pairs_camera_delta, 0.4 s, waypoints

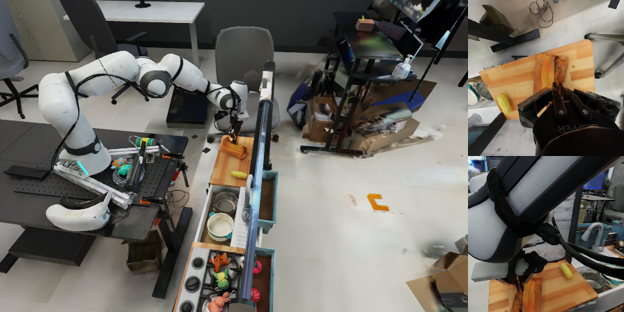R 4 -92 1462, -7 81 58, 38 -51 77, 9. Camera 1014, 0 -72 -70

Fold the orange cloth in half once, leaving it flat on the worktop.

position x=+13 y=+2 z=+0 rotation rx=-1.1 ry=+0.9 rz=+0.3 grip=-9
